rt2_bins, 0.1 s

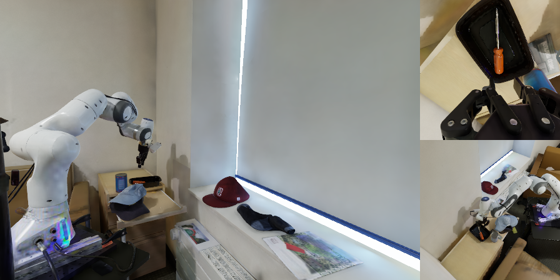R 737 304 158, 10 29 -95, -93 -31 -19, 42. Camera -386 -825 539, 88 46 -12, 46 -89 3

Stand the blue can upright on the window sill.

0 125 131 128 127 129 120 133
